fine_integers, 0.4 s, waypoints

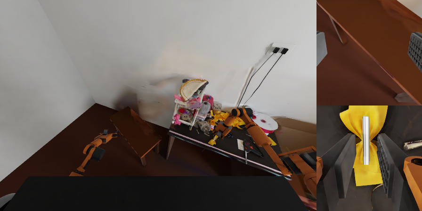R 496 -479 35, 0 1 -100, 71 71 1, 21. L 546 395 42, 73 1 -68, 0 -100 -1, 73. Base. Camera 55 -2 863, 71 0 -71, 0 -100 0
49628,-47935,3510,-11995,-29017,-162,2060,54644,39519,4208,-28699,30,-12567,7260,0,0,0

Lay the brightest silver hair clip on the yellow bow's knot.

49128,-47434,6510,-12042,-29024,-102,5066,54694,39503,4273,-28691,34,-12597,7260,-5,-5,-4
